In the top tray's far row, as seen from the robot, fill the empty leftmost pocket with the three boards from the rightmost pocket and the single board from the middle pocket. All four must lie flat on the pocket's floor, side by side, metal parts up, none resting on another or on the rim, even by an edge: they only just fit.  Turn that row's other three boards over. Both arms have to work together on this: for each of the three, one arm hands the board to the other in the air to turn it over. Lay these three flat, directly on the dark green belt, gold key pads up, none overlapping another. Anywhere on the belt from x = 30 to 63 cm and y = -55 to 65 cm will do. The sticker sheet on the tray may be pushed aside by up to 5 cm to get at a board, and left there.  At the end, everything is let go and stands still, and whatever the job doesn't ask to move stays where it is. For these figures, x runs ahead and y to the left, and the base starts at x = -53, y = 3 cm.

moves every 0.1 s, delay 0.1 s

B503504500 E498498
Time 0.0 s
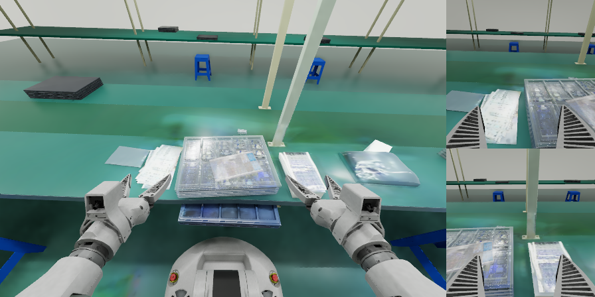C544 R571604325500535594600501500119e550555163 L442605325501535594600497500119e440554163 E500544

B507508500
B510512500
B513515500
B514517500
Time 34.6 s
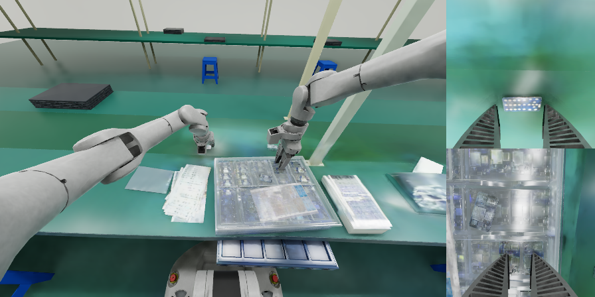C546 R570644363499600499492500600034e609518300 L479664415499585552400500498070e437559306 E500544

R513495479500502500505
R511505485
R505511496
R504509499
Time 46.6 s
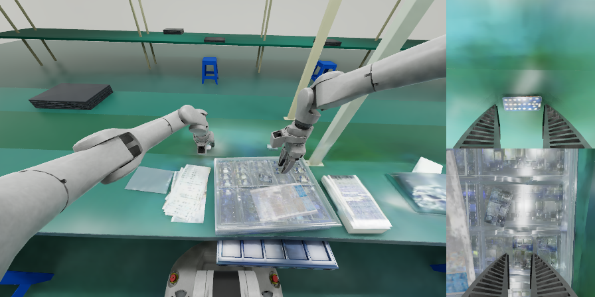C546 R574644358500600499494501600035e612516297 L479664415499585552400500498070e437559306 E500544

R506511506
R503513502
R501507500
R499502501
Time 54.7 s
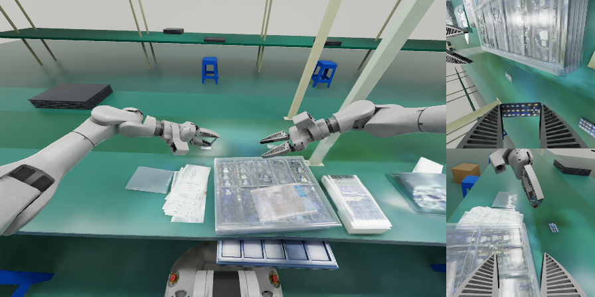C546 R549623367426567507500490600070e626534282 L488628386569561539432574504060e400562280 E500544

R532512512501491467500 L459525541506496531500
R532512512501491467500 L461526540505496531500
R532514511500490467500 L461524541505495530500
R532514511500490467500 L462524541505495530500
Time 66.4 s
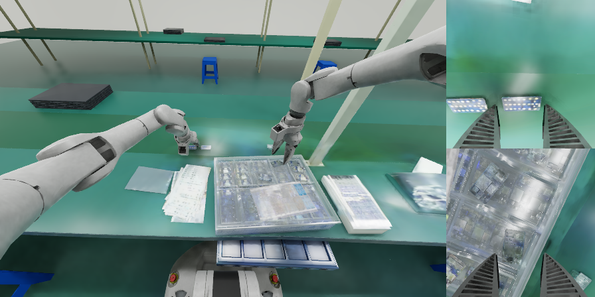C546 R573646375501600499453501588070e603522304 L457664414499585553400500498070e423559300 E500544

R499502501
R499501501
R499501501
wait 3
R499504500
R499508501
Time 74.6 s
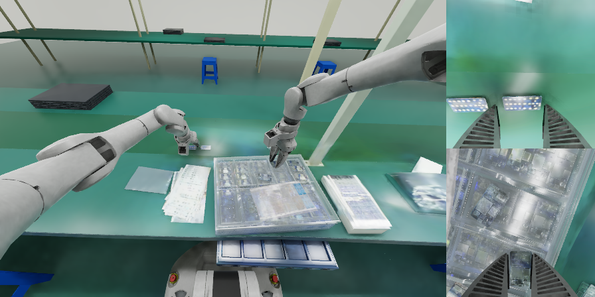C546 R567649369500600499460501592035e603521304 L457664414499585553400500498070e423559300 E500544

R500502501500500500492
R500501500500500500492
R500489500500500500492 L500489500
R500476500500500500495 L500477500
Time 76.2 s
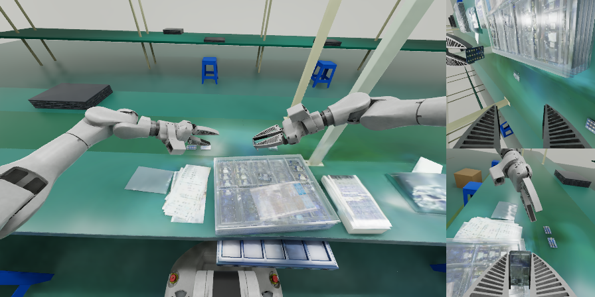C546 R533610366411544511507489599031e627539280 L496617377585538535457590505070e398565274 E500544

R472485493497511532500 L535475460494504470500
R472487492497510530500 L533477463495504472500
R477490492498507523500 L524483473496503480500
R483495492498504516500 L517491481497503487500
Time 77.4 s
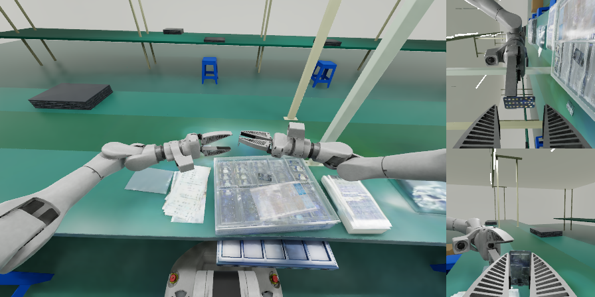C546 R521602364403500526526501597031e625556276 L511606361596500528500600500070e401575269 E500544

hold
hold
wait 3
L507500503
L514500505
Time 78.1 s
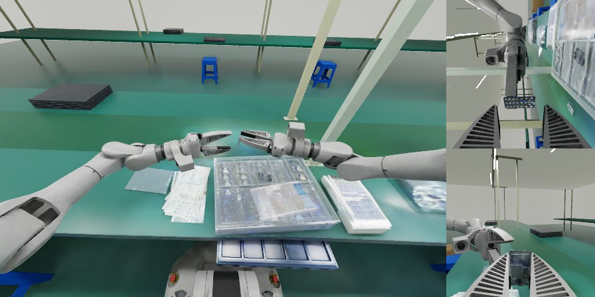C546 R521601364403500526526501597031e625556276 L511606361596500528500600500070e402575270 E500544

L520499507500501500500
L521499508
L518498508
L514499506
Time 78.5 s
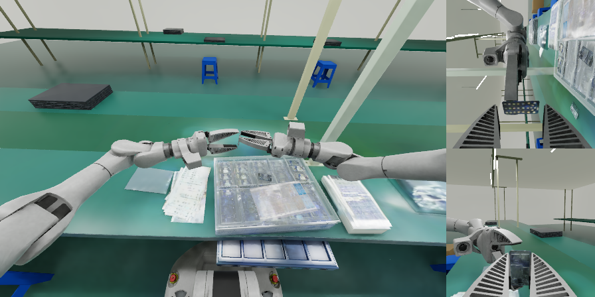C546 R521601364403500526526501597031e625556276 L519605364596500528500600500070e404576272 E500544

L508500504
L503501502
L501502501499500500495
L500503500499500501495
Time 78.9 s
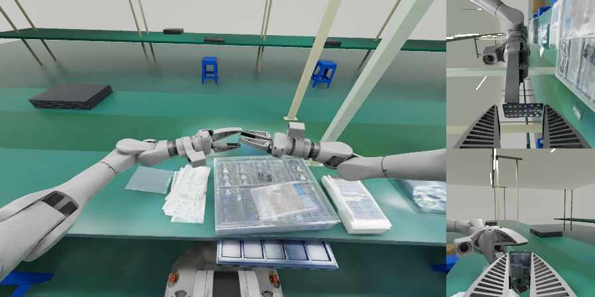C546 R521601364403500526526501597031e625556276 L521605365596500528500600500069e406577274 E500544

L500502500500500501492
L500501500500500500492
L500501500500500500492
L500500500500500500492
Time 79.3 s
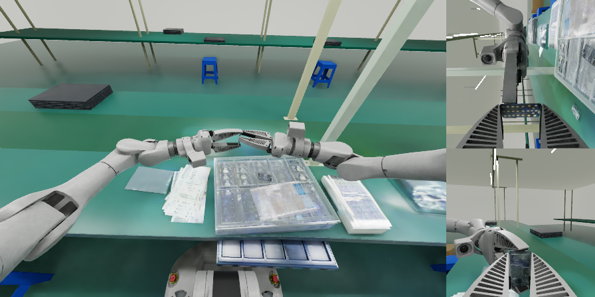C546 R521601364403499526526501597031e625556276 L521605365596501528499600500060e406577274 E500544

L500500500500500500495
R500501500500500499514 L500500500500500500495
R500501500500500500507 L500500500500500500506
R513501497500500499500 L488502499500500501500
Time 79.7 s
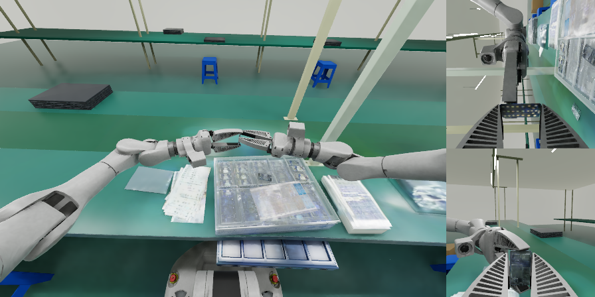C546 R521601363403500525525501597039e626555274 L520605365596501528499600500060e405576273 E500544

R526502494 L477503498500500502500
R543511493496500486500 L464514509501498512500
R552520493493500474500 L457526521503497521500
R558515500494500467500 L452525530504496526500
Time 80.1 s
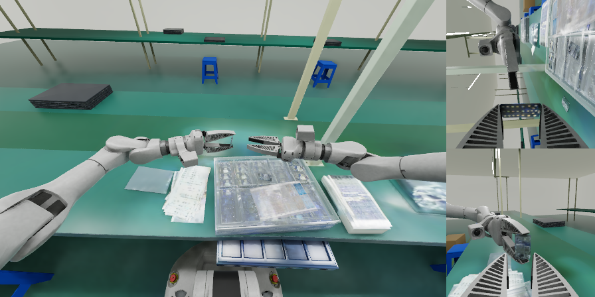C546 R534609358405520522523503597038e630549269 L509611367594514530485599501060e401571273 E500544

R558512502495500466500 L450525534504496528500
R558512502494501466500 L449524535505496527500
R556513501494501466500 L449524534505497527500
R554515498493500465500e501469505 L448526533504496528500
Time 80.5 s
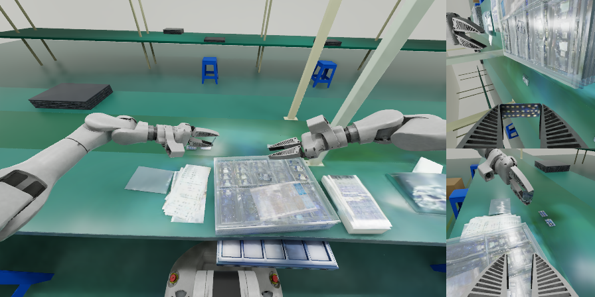C546 R557619356426565517523501597038e635535262 L489622380581547536449586504060e397561276 E500544

R554516496493499465500e497463517 L449523534505496527500
R553511501494498465500 L450524534505496527500
R553514499493498465500 L450523535505496527500
R552522493492498466500 L450522536505496527500
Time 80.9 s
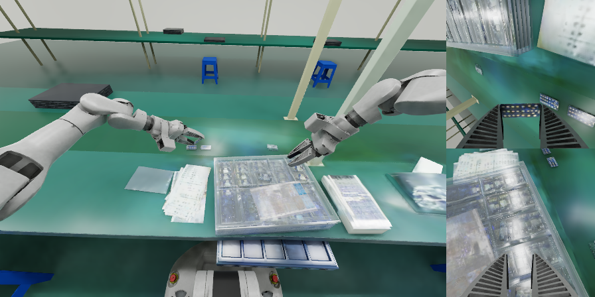C546 R579628353466594507522501597038e632523269 L468634392555572543419559504060e398555281 E500544

R551525493493497466500 L451521536504496527500
R535529495495498477500 L452521536504496526500
R520531495496499487500 L453520536505496526500
R509529497498500494500 L457521533505496525500
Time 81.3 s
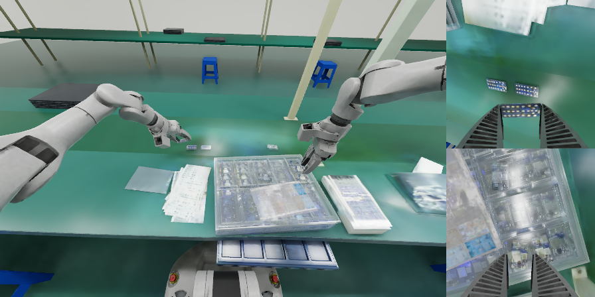C546 R594639351498600499520501598038e626516281 L447645405521585549403524501060e404553289 E500544

R503524499 L462522530504497523500
R501514499 L476524521503498515500
R500505500 L488524514502499507500
R499500502 L495524506
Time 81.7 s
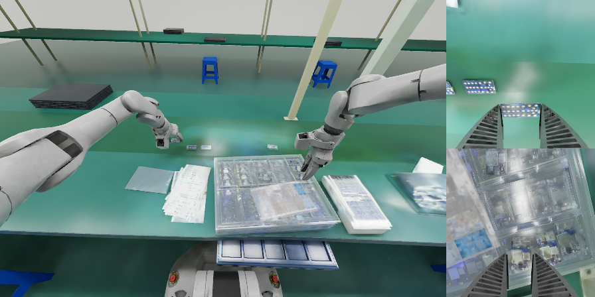C546 R595645350500600498520501598038e624519284 L435656413500585552400501499060e410554295 E500544

R499500503 L499522503
R499500502 L500512501
L500506499
L499502500
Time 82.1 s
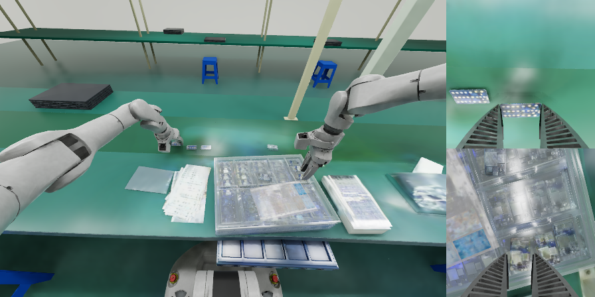C546 R595645350500600499520501598038e624519285 L435661414500585552400500499060e413555296 E500544

L499502500
L499502500
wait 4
R500506500 L500505500
R500511500 L500509499
R500512499 L500510499
R500509499 L500508500
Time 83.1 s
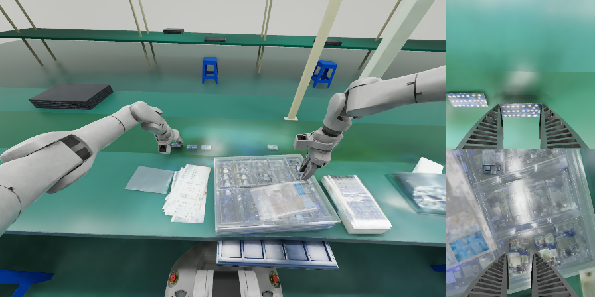C546 R595648351500600499520501598038e624520285 L435663413499585552400500498060e414556296 E500544

R500505500 L500504500
R500503500 L501502500
L501501500500500500514
L500501500500500500512
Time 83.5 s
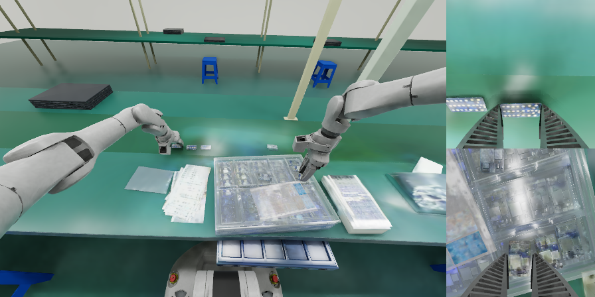C546 R595649351500600499521501598038e624521286 L435664413499585552400500498067e414556297 E500544

L500500500500500500508
hold
hold
hold
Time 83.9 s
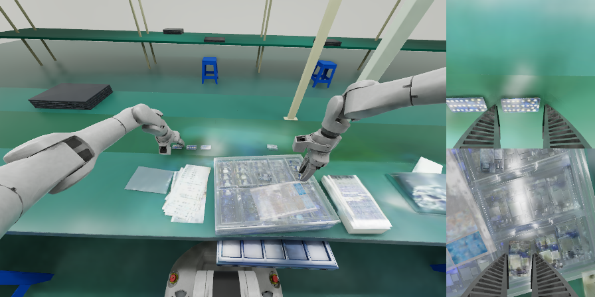C546 R595649351500600499521501598038e624521286 L435664413499585553400500499070e414556297 E500544

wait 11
R501502499
R501503499
R501503499
R501502500
R500502500500500500495
R501503499500500500495
R501502499500500500495
R501501499500500500492
R501489499500500500495 L500489500
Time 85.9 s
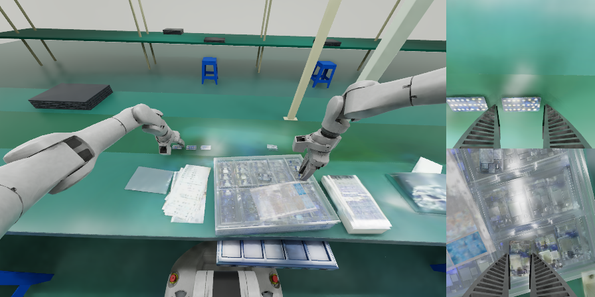C546 R595649351500600499521501598032e624520285 L435664414499585553400500499070e413556296 E500544

R501477499500500500492 L500478500
R484474498500498500495 L498461497
R467477498500496499495 L495447495
R447487495500495499506 L491446491
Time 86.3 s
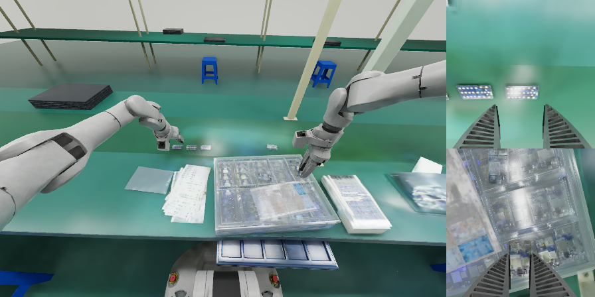C546 R584640351499600500517500598031e621517288 L435648411500585552400501498070e408553293 E500544

R440496495500494499500 L489450487
R437503490499493499500 L490465488
R437504489499493499500 L492478491
R437504489499493498500 L496491495
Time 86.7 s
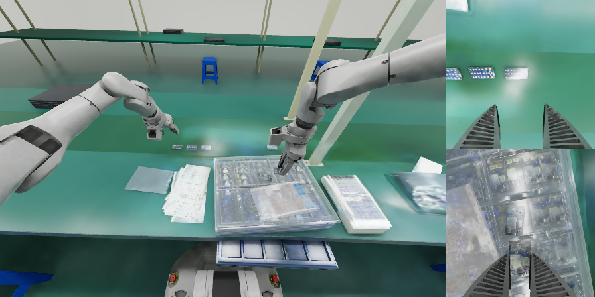C546 R557638349498600501509500600031e610516298 L432635408499585553400500498070e403549290 E500544

R438505489498492498500 L499497498
R438505490499492498500 L500500499
R438504492499493499500
R438504492499493499500 Le500494502
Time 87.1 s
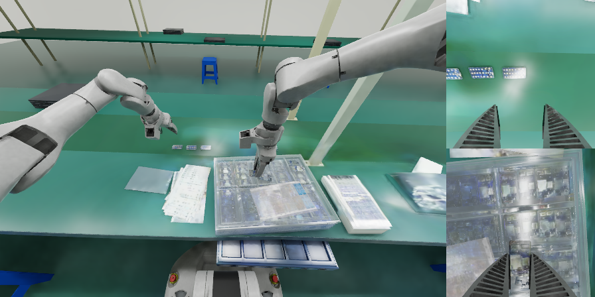C546 R530638345498600499498500600031e592518308 L431635407499585552400500498070e402548289 E500544

R437504493500493498500 Le500493502
R447508493500494498500 L500496504
R457513493499495499500 L501498502
R478518496
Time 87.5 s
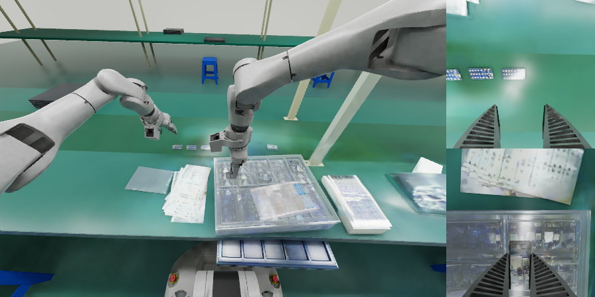C546 R510641343499600499491501600031e578522313 L431634407499585552400500498070e402547289 E500544

R493521497
R501514499
R503506501
R502502502
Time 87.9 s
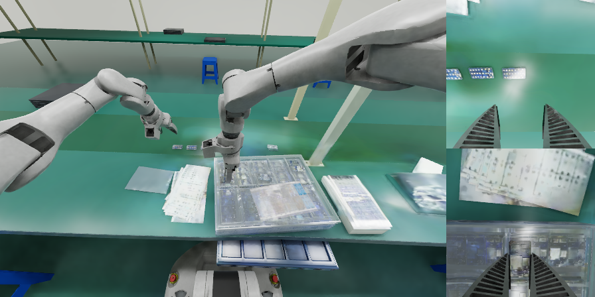C546 R509645342499600498491502600031e574525314 L431634407499585552400500499070e402547289 E500544

R502502502
R503502502
R503501502
R502501501
hold
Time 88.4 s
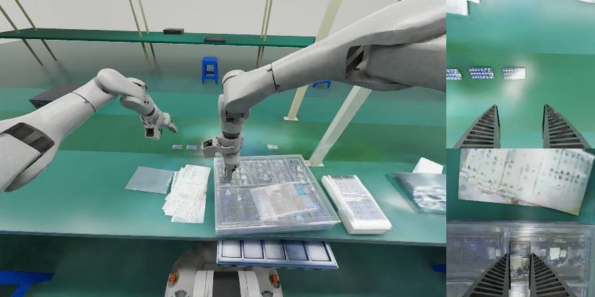C546 R509646343500600499491501600031e574526314 L431634407499585552400500499070e402547289 E500544

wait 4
R499501502500501500500
R497502503500503500500
R498505502
R499506498
R499505498
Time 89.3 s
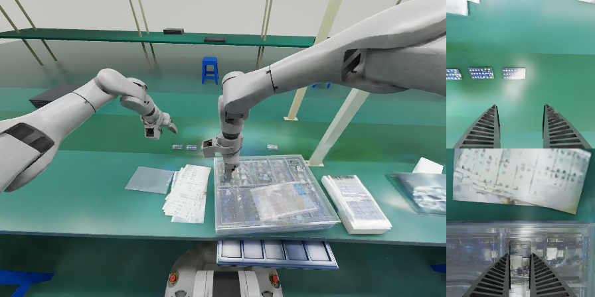C546 R509647344499600499493501600031e573527314 L431634407499585552400500499070e402547289 E500544

R499504498
R499503498
R500502499
R500501499500500500514e498495500
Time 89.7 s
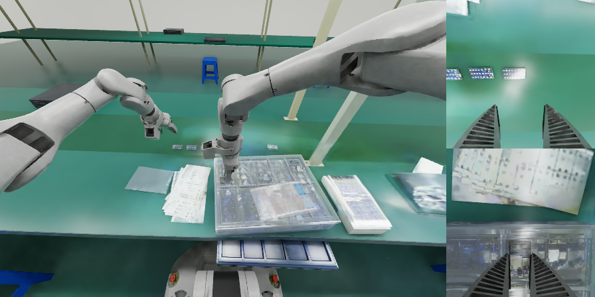C546 R509649344500600499493501600033e573527314 L431634407499585552400500499070e402547289 E500544

R500501499500500500508e497495501
R498498500500500500505
R498499498
R499499498
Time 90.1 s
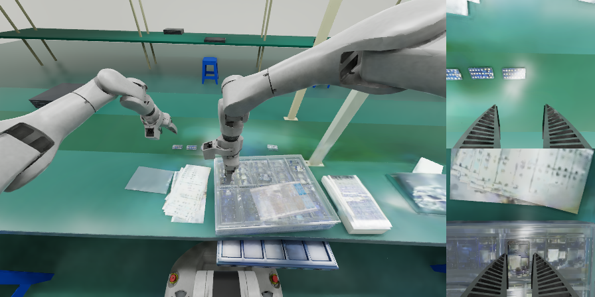C546 R509649344500600499493501600039e573527314 L431634407499585552400500499070e402547289 E500544

hold
hold
hold
hold
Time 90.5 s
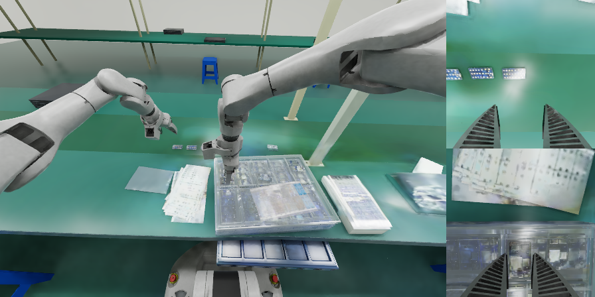C546 R509648343500600499493501600039e573525314 L431634407499585552400500499070e402547289 E500544

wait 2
R501489500
R501477501
R522476507500500500495
R541481512500500500495
R557490518501500500492
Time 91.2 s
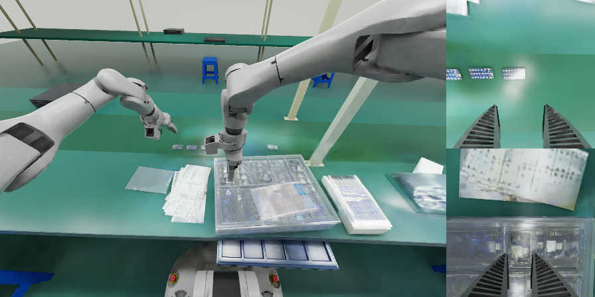C546 R517641345500600499493501600034e579520313 L431634407499585552400500498070e402547289 E500544

R561495520501500501492
R563498519500500501493
R562497519
R562497519
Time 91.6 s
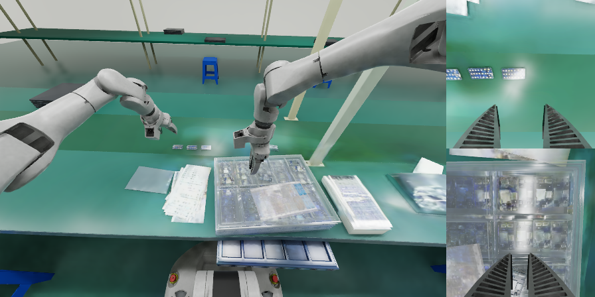C546 R546640353501600499492501600024e598515306 L431634407499585552400500498070e402547289 E500544

R562497519
R562497520
R563498520
R563498520
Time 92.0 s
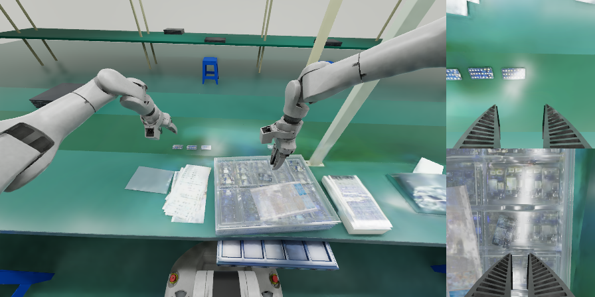C546 R568640359500600499492501600024e609514299 L431634407499585552400500498070e402547289 E500544

R564498520
R555502517
R547507513
R527516505
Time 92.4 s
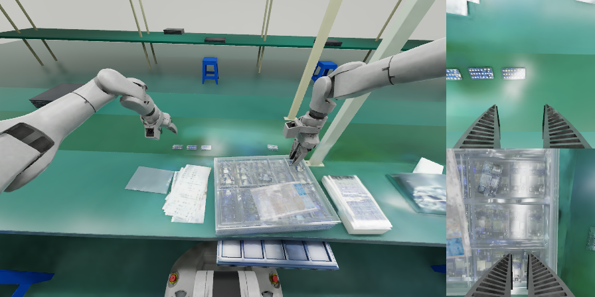C546 R589640367499600500492500600024e615517295 L431634407499585552400500499070e402547289 E500544

R512522500
R503516498
R501507499
R500502501
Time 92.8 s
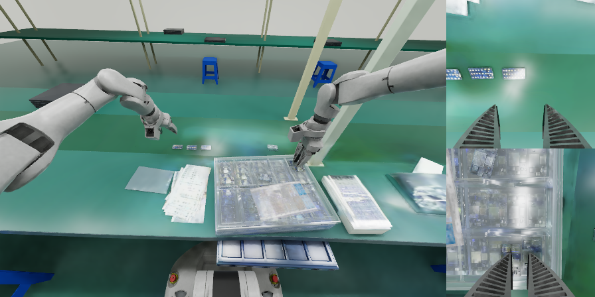C546 R593645366500600499493501600024e616520295 L431634407499585552400500498070e402547289 E500544

R500501501
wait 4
R502505502500499500500
R503509503500498500500
R502509501
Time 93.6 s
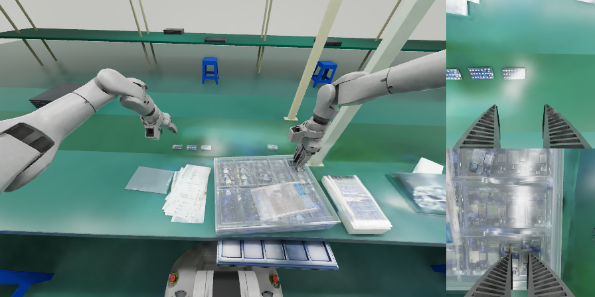C546 R593647367500600499491501600024e616521295 L431634407499585552400500498070e402547289 E500544

R501506500
R501503500
R503503500
R503502497500500500506
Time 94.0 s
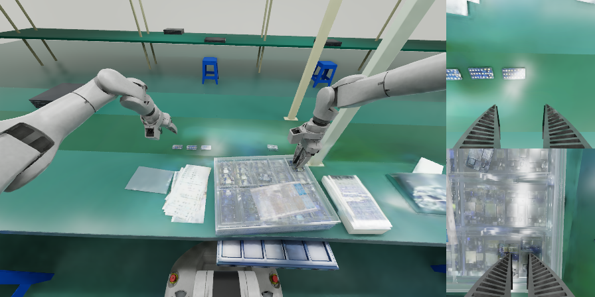C546 R593648368499600499491501600024e616522295 L431634407499585552400500499070e402547289 E500544

R503502494500500499506
R503502494500500499511
R503502493499501500509
R503502494499501500506
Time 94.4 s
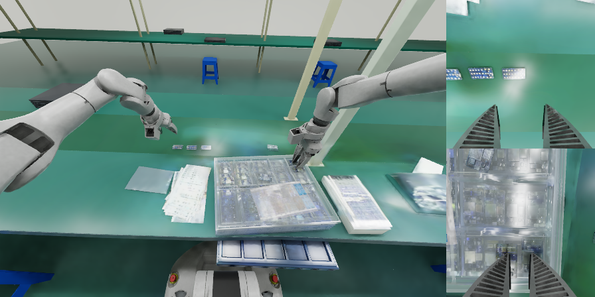C546 R593648368499600501490499600033e616522294 L431634407499585552400500498070e402547289 E500544

R502502495
R501500495
R500497495
R501489495
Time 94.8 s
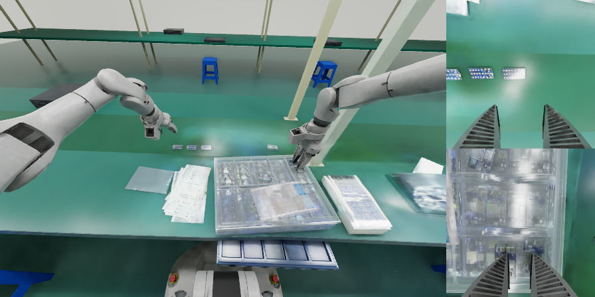C546 R593648367499600500490500599035e617521294 L431634407499585552400500499070e401547289 E500544

R502481496
R506486488
R510495479
R508505485
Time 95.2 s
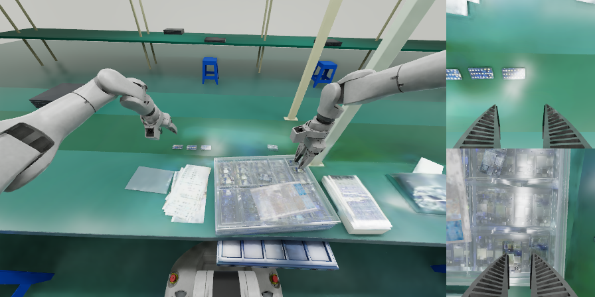C546 R594644361499600499490501600035e619518291 L431634407499585552400500498070e402547289 E500544

R503510496
R502509499
R503505498
R502501500
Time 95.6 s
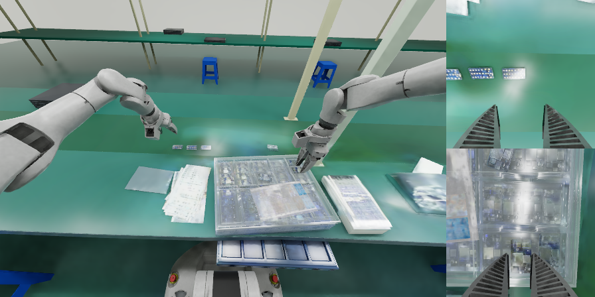C546 R595646360499600499491501600035e620519290 L431634407499585552400500499070e402547289 E500544

R502500500
R502501500
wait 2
R501501501
R500502502
R499505502
R498507501
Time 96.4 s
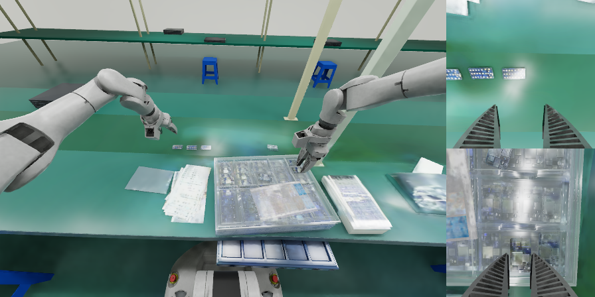C546 R596647361500600500491500600035e620519290 L431634407499585552400500499070e402547289 E500544

R499507500
R498505500
R498503500
R497502500
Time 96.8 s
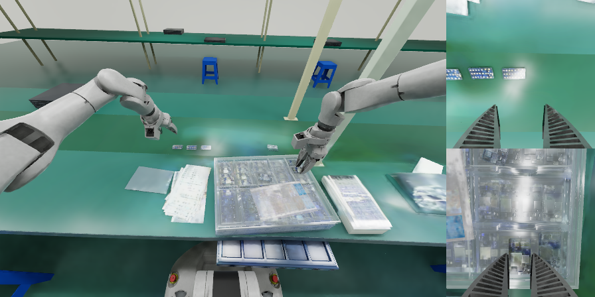C546 R596649361500600500491501600036e619520291 L431634407499585552400500499070e402547289 E500544

R498502500
R498502499
R498502499
R498501499
R498501499
R498501500
R498501500
R498502499
R498502499
R498501499
R498501499
R498501500
R498501500
R498502499
R498503499
R498503499
R498503499
R498503499
R498503499
R498503499
R498503499
R498502499
R498502499
R498502500
R498503500
R498503499
R498503499
R498502499
R498502499
R498502500
R498502500
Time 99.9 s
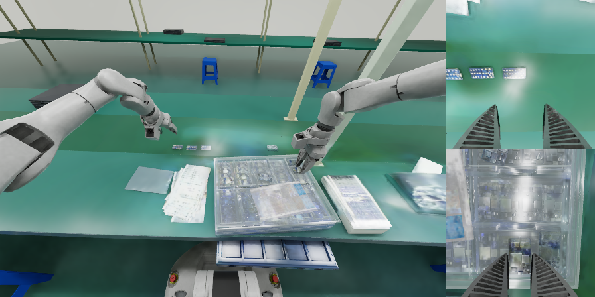C546 R596649361500600499491501600036e619520291 L431634407499585553400500498070e401547289 E500544

R497503500
R497503500
R497502500
R497503500500499501495
R497503500500499501495
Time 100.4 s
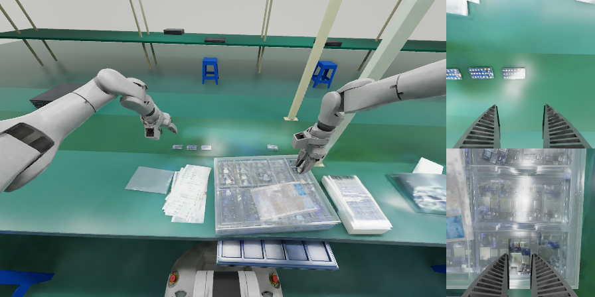C546 R596649361500600499491501600036e619520291 L431634407499585553400500498070e402547289 E500544

R497503500500499501495
R496500500500499501492
R497488500500499500495
R498477499500499500492
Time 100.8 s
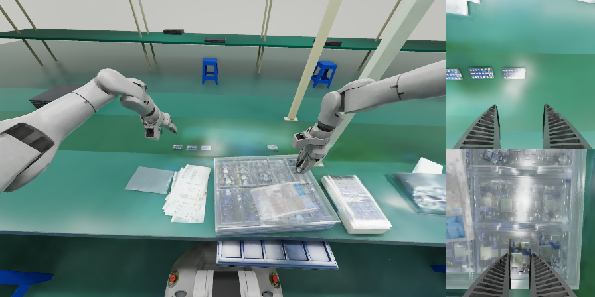C546 R595646361500600499490501600031e619518291 L431634407499585552400500499070e402547289 E500544

R481474499500500500495
R463477498500500500495
R443486497500500501506
R436495496
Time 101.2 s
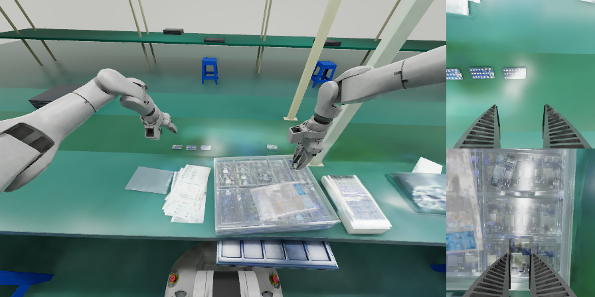C546 R583639360500600500491500600031e616515293 L431634407499585552400500499070e402547289 E500544

R433501494
R433503491
R433504491
R434504491
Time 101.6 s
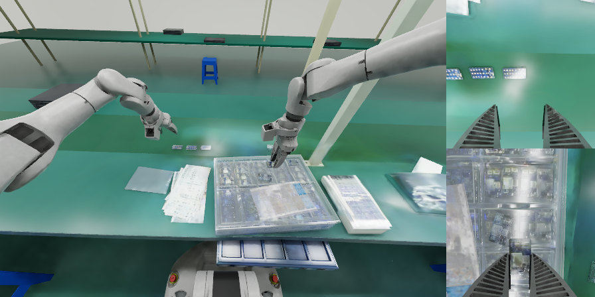C546 R552638359499600501491499600031e602514303 L431634407499585552400500499070e402547289 E500544

R434505491
R434504492
R434504492
R434504492
